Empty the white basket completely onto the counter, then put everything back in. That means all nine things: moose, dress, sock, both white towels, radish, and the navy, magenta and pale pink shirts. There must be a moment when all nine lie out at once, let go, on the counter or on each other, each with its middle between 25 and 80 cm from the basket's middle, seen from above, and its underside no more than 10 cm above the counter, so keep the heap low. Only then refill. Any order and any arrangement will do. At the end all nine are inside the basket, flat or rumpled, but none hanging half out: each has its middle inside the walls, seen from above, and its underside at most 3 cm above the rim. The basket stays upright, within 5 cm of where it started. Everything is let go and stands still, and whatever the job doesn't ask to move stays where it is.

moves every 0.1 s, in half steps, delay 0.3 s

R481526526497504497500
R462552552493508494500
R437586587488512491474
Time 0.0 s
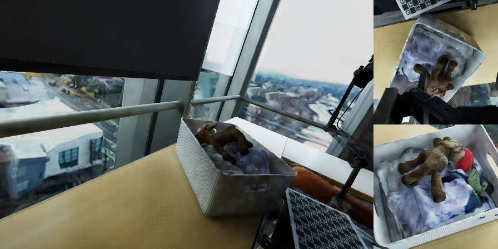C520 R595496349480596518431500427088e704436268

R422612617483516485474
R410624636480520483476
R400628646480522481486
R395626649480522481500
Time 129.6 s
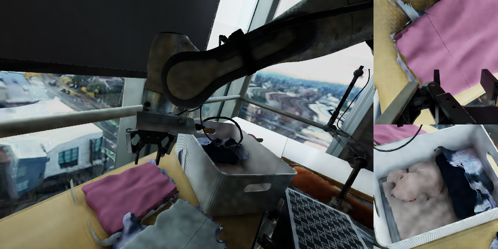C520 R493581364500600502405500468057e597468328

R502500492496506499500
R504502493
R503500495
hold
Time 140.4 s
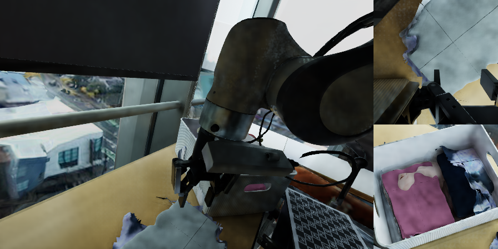C520 R526573325499600500404499472056e619435313

R504496501
R504496501
R504496499
R504496499
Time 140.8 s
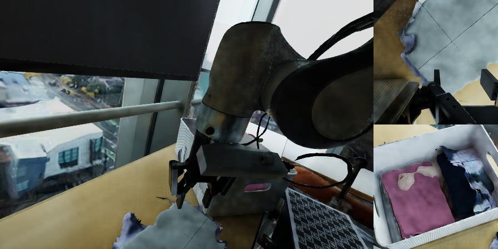C520 R525574325500600501404500473056e617436313

R502496499
R502496499
R502496499
R502496499
R502496499
R502496499
R502496499
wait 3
R504502499
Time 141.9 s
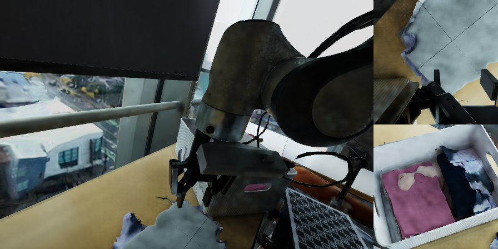C520 R525573325500600501404500473056e618436313

R504502499
R511532499
R518560500498504501500
R514578501
R505590503499506504500
R495578505
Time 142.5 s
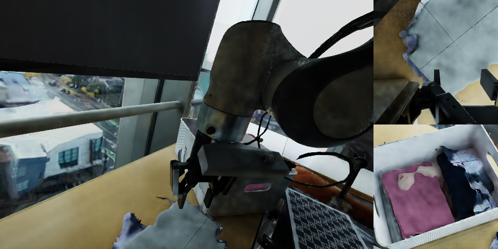C520 R526574325501600501404501473056e617436313

R488564505
R484548504
R482540506
R482532506501500502460
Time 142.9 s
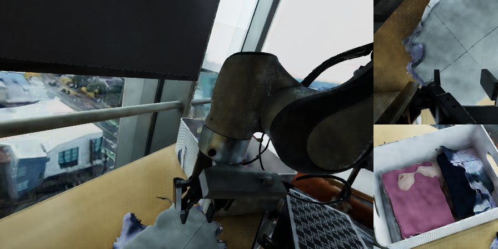C520 R530584325501600500403501475056e614439314

R480526505501500502460
R480524507501500504460
R480522507501500504460
R484526508501500502467
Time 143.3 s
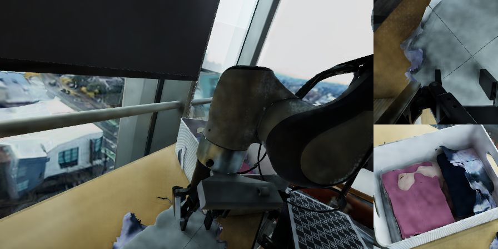C520 R530588324501600499403501475049e612441315

R486526507501500502476
R488526507502500500486
R488526507502500500491
R488526507502500500491
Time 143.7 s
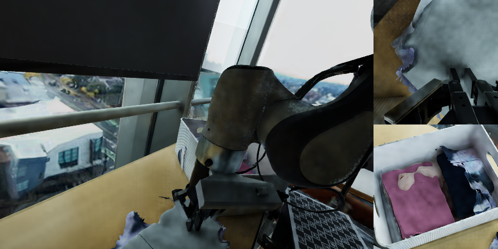C520 R529588324500600500403500475012e612441315

R488526507502500500491
R488524505
R488524505
R490524506
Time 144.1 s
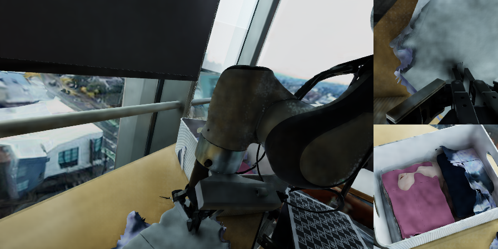C520 R529588325500600500403500475009e612441314

R490524506
R490498506
R490470506
R493420504
R498370501
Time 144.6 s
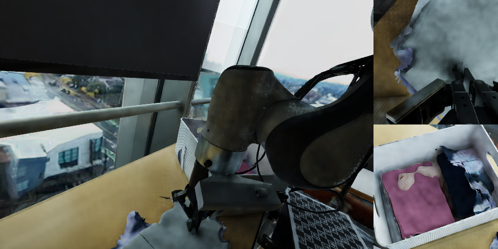C520 R529588325500600500403500475009e612441314

R500324498
R504298493
R510290494
R515292499
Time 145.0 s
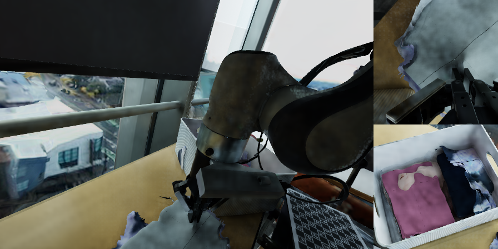C520 R528580326501600502403501475009e616438313

R519300515493498502491
R520308526493498502491
R520314542493498502491
R520318552494500500491
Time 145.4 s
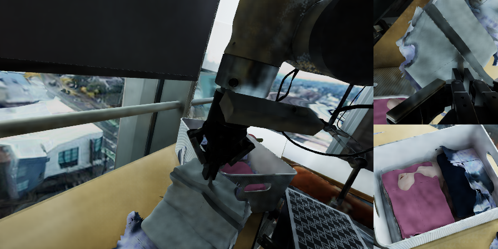C520 R529550326500600503403501476009e631427309

R525332574493520502491
R529344592493538502491
R536382620493554502491
R541412640493562502491
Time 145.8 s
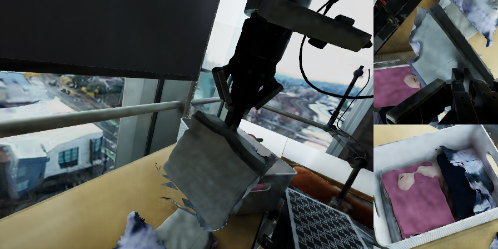C520 R532522333500600503402501479009e644422306

R545462651493566502491
R545496658493568502491
R540546646493554502491
R531582633493538502491
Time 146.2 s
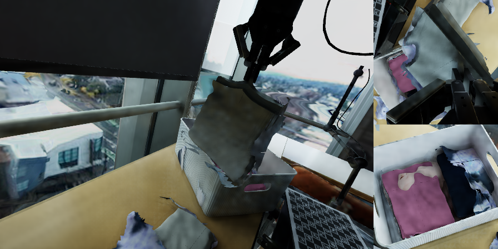C520 R540504352500600503400500506009e650421307

R513626604495520503491
R503658579495510503491
R501676546495502505491
R501680527495498505491
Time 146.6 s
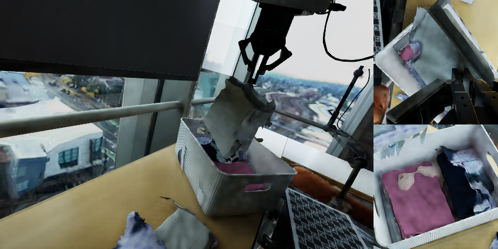C520 R549509376502600503405501532009e649422312

R536664528496496507491
R570646534496496507491
R602624544498496508491
R623614545496496507491
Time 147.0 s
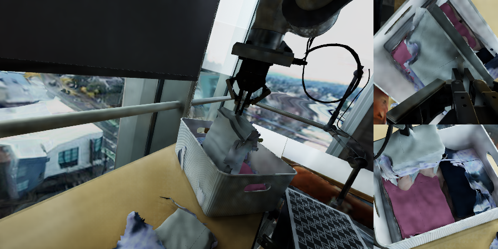C520 R552535384503600502407502536009e641425318

R615608541498496508491
R600602537498496508491
R562598524499496506491
R533598515499496506491
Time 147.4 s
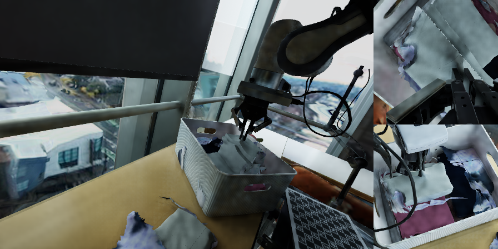C520 R567556390503600501407502537009e639427322

R506586508499496506491
R492576506499494506491
R488550507500496506540
R487526509500496506540
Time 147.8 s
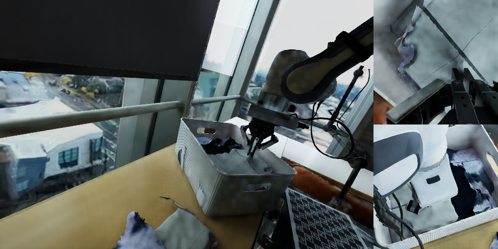C520 R579570394503600501407502537009e638429326

R487510509500496506540
R487500509500496506537
R487498509499496506528
R488498507499496506518
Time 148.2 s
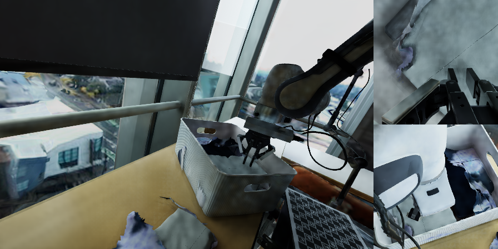C520 R580578393503600501407502536024e633432330

R490500508499498506509
R494500507
R497502505
R499502504
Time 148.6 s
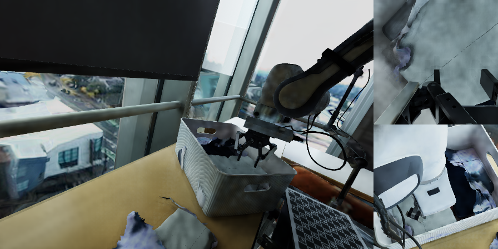C520 R579578394501600501406501535056e633432330

hold
hold
hold
hold
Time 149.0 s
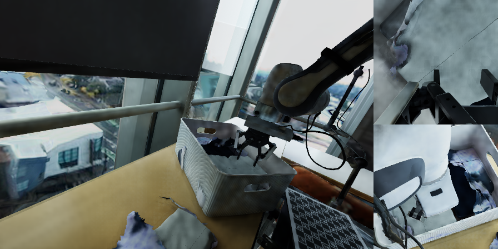C520 R578577394499600500406499535057e634432330

hold
R492462490500498500500
R483422477
R454398435500488498500
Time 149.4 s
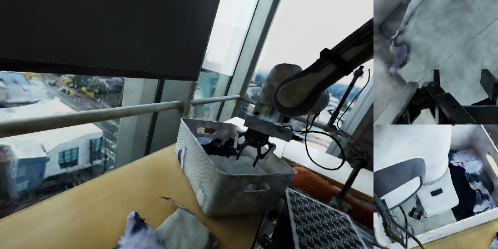C520 R578578394500600500406500535057e634432330

R431384394500478498500
R413388359501472496500
R408402341501470496500
R411420336501470494500
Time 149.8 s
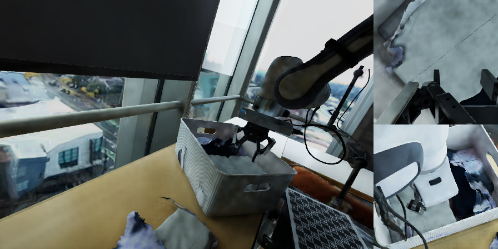C520 R573571392498600500405498531057e636430327

R416434341503470495500
R415448345504470493500
R412460350504470493500
R410494356504470493500
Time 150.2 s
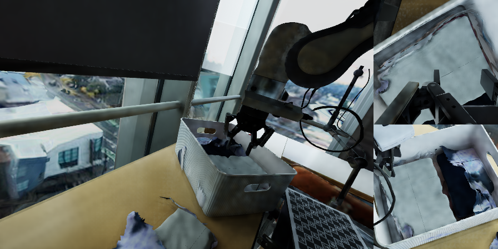C520 R555557369497600499401497514057e639426318

R408524364503472495500
R419580385504472493500
R425624405504472493500
R440644436505474495500
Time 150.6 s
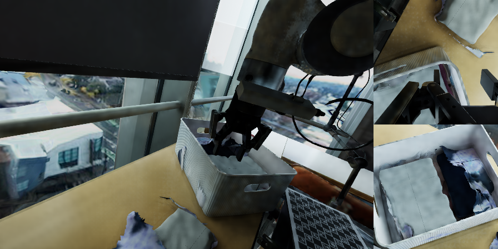C520 R540552344497600499400497495057e637426312

R449646454505478495500
R465616475505484497500
R473584485504488499500
R481544495506492500500
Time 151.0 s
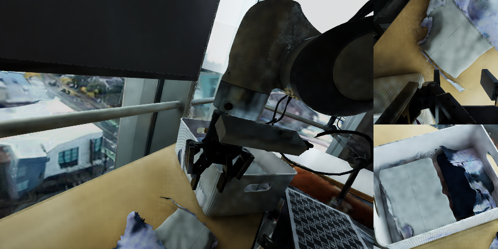C520 R530567328499600498402498479057e625431313

R487514501506494500500
R493498502506496500500
R497494503506498500500
R501494502506498500500
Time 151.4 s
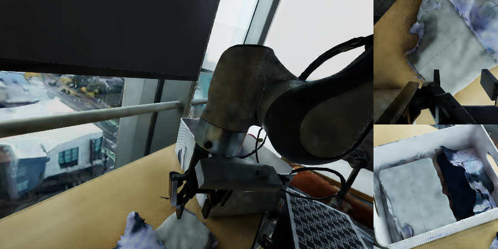C520 R526581325499600498403499474057e615439315

R503496503505498497500
R504496501
R503496503
R505498503
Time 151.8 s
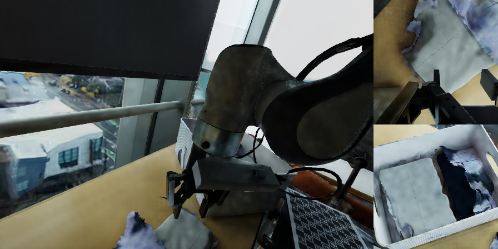C520 R525581325499600498404498473057e614439315

R505498503
R506498501
R504496501
hold
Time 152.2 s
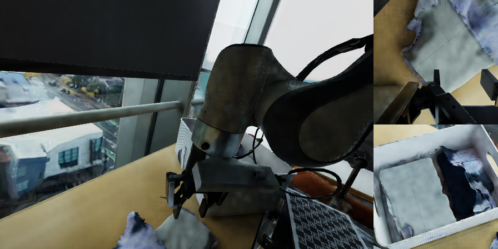C520 R525581325499600500404499472057e614439315

hold
hold
hold
hold
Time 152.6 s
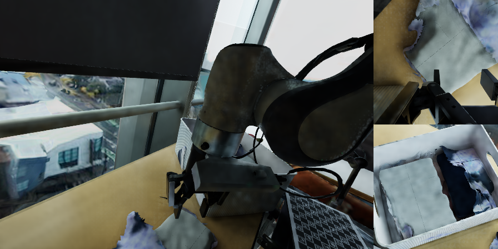C520 R526581325500600500404500473057e614439315

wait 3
R513530497
R523558498
R523580498
R515592498
R504582499
R496566499
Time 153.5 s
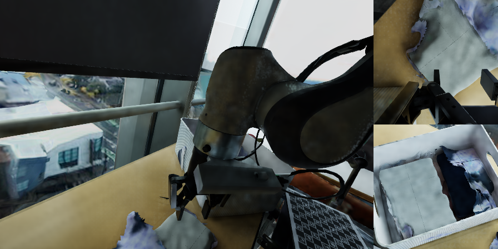C520 R528583325501600500404501473057e613440315

R490550500
R487540501
R485532502500502506460
R483528502500502506460
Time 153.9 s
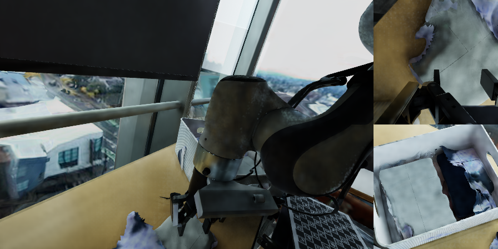C520 R531593325502600500404502473057e609444316

R485524502501500504460
R487524503501500504460
R493526502501500502466
R495528503501500502476
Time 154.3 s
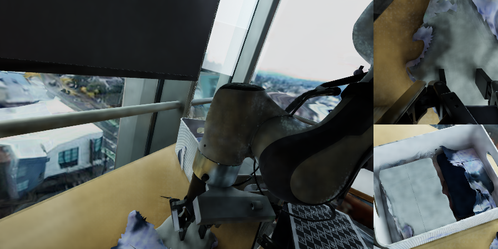C520 R530595325501600500404501473039e608445316

R497528503500500500486
R497528503500500502491
R497528503500500502491
R497528503500500502491
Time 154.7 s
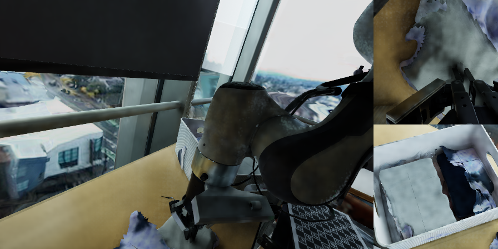C520 R529595325500600500404500473009e608445316

R497528503
R497526503
R497500503
R498472501
R498422501
R500370500
R502324499
R508296494
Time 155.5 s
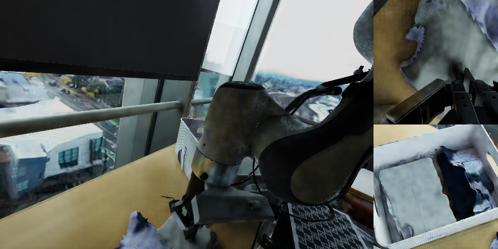C520 R529594325500600501404500473009e609444315

R515286491
R522290493
R528300511494496500491
R531308526494496500491
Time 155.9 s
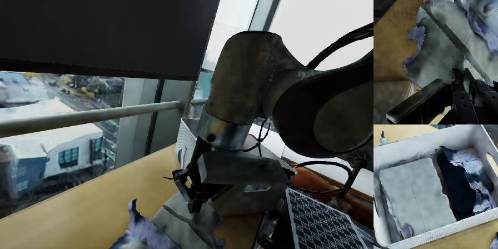C520 R527572326500600502403501474009e619435312

R529314542494498500491
R526318552494498500491
R526324560493516502491
R524328568493534502491
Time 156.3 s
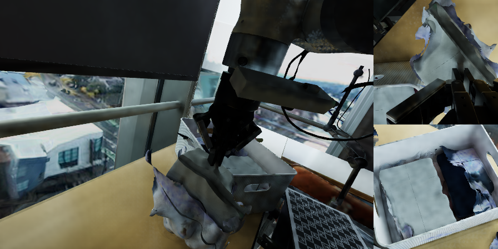C520 R530543328500600503403501476009e635426308

R528344587493548502491
R532358603493558502491
R537404627493562504491
R540446644493564504491
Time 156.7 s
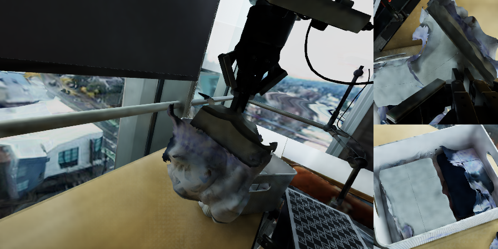C520 R535516339501600503401501486009e646422306

R541506648493558502491
R540552646493552502491
R527600624493534502491
R512634608495520505491
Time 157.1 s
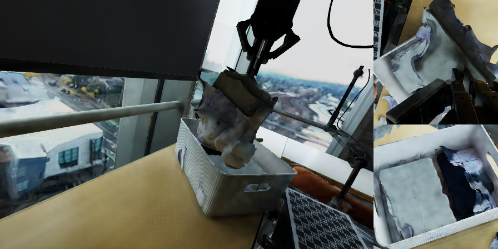C520 R542501360500600503402500518009e650421308

R505662569495508505491
R504676540495502505491
R536666530497496505491
R569650530496494507491
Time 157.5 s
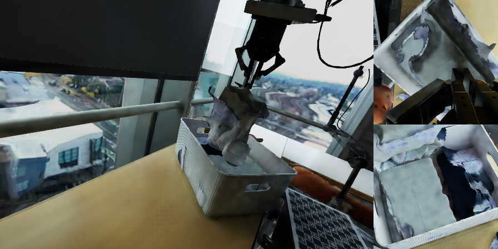C520 R550514381502600502407501537009e646423314

R602628538496494507491
R627620536494494507491
R618616529496496507491
R602608528498496508491
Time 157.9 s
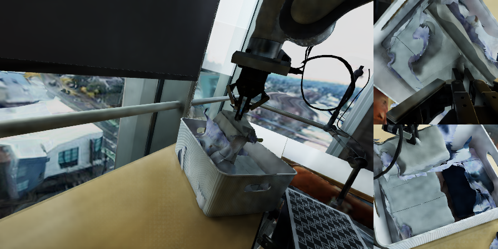C520 R556539388503600502408502538009e641425319

R566600518498494508491
R535598509498494508491
R509586504498494508491
R495574503499496506491
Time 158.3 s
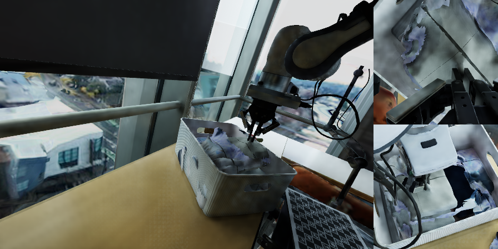C520 R575556393503600501408503539009e642426322

R491548504500496506540
R488526505500496506540
R487510503500496506540
R487502503498496508537
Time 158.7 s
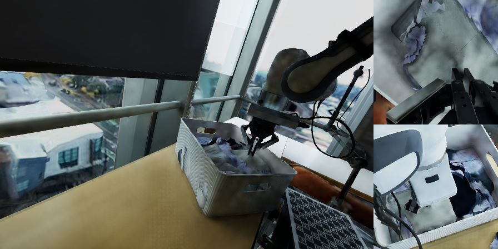C520 R579569393503600501408502538010e639428326

R487500503498496508528
R489500503499496506518
R493500504499496504509
R495500503
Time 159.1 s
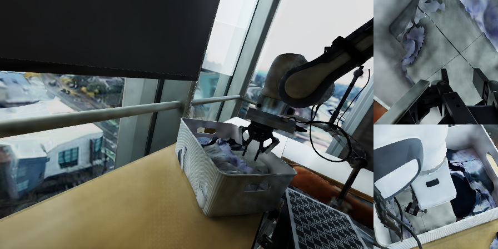C520 R579571394503600501408502538043e637429327

R497502503
hold
hold
hold
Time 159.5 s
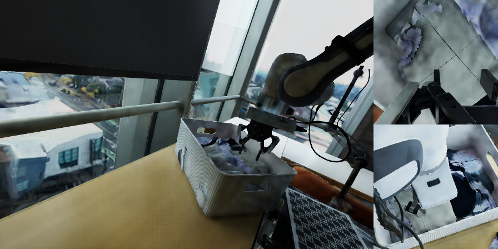C520 R578571394500600500407500536056e637429327

R504464507
R509424513
R537398540500486500500
R567382564500472500500
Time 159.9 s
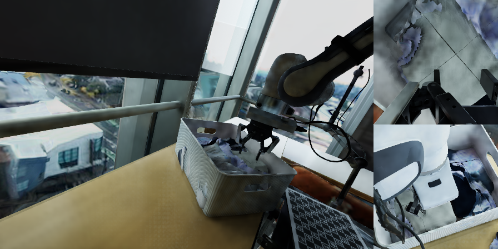C520 R578571394500600500407500536056e638429327

R601388593500460498500
R623404611499454496500
R631444621499452496514
R630480625499450496514
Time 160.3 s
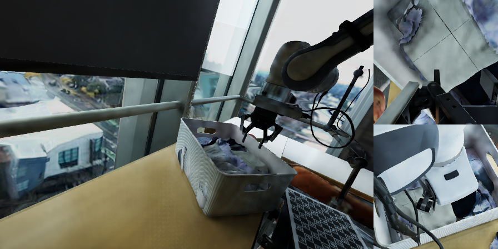C520 R580559401498600501404498529056e642427326

R622524623498450493512
R614556623497448495500
R603580623495448495500
R598592627497448495500
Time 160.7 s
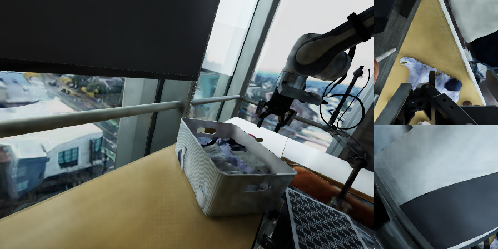C520 R600550421497600502400497505069e648426328

R597598633499450496500
R594600635500450498500
R590598634500450498500
R588596633500450498500
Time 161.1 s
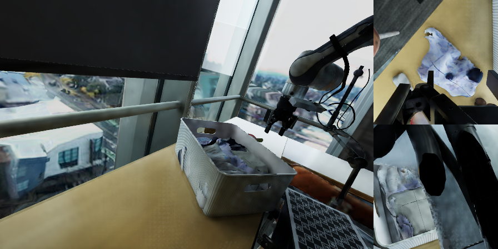C520 R618560438499600500402499478070e647433341

R575584622500456498500
R563574611500462500500
R540554586500470500500
R525538566500478500500
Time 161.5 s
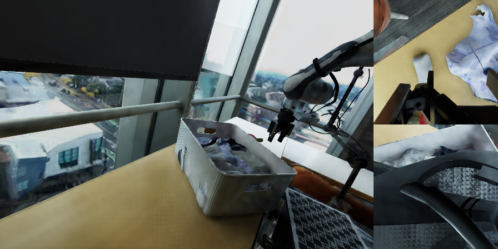C520 R634574455499600500411499455070e648445357

R509518539498486500500
R497504522498492500500
R492496508
R491492502
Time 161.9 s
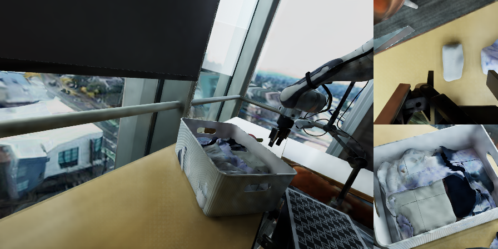C520 R643584467499600501418500442070e651455367

R494492499
R497494497
R499494498
hold
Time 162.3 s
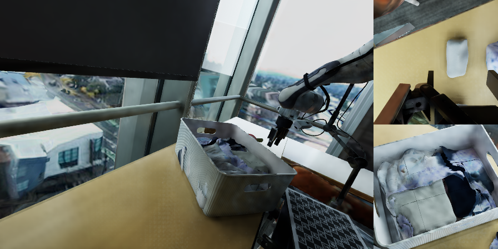C520 R642584470499600501420499440070e651458368

hold
hold
hold
hold
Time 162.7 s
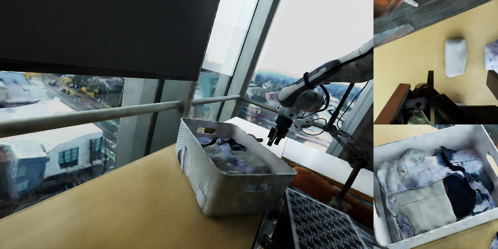C520 R642584469498600500420499440070e651458368

R506526493
R509550488
R510574486
R511588490
R507582496
R504570499
